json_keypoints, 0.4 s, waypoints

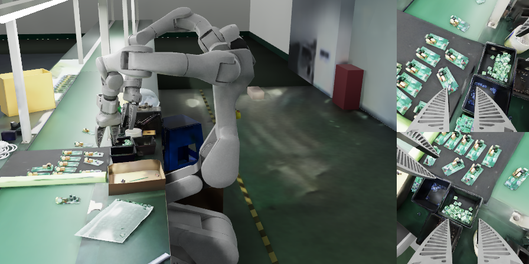R 166 -225 118, 15 24 -96, 57 -81 -12, 60. L 243 -56 99, 17 -29 -94, -87 -50 0, 59. Base. Camera -58 1752 802, -5 -94 -34, -100 6 0
{"right": {"points": [147.6, -254.7, 232.9, 142.9, -193.0, 122.6, 188.2, -257.7, 113.2]}, "left": {"points": [222.8, -20.8, 211.7, 209.1, -75.3, 98.6, 277.7, -36.2, 99.0]}, "base": [0.0, 0.0, 0.000]}

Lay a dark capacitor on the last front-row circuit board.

{"right": {"points": [147.0, -254.7, 232.0, 141.9, -192.6, 121.8, 188.0, -258.4, 112.2]}, "left": {"points": [173.8, 54.8, 222.9, 171.3, -1.8, 109.7, 232.4, 51.4, 110.7]}}
